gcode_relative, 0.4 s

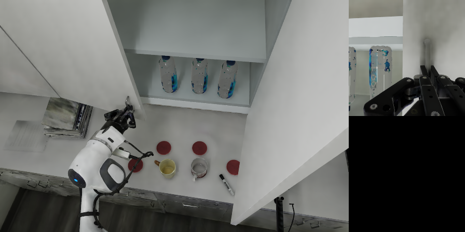R 639 254 605, 91 -27 -31, 28 96 -1, 9. Camera 148 -2 1408, 49 8 -87, 4 -100 -7

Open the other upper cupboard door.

G91 G1 X-40.8 Y21.7 Z0.1 A0.1 B0.0 C-1.9 S0.2
